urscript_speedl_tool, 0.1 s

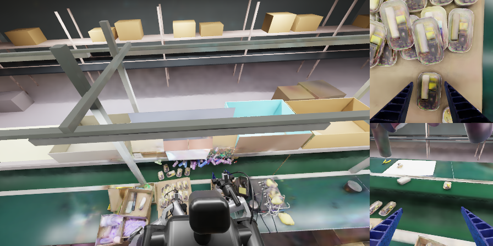R 242 1102 525, -20 26 95, 98 -1 21, 103. L -92 1290 311, -4 94 33, 100 1 9, 58. Camera 1337, -2 71 70, 100 3 0

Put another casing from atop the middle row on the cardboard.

speedl(in_tool([0.000, 0.000, 0.000, 0.00, 0.00, 0.00]), a=5) # right
rq_move(0) # right
speedl(in_tool([0.200, 0.006, 0.072, 0.24, 0.05, -0.61]), a=5) # left
rq_move(110) # left
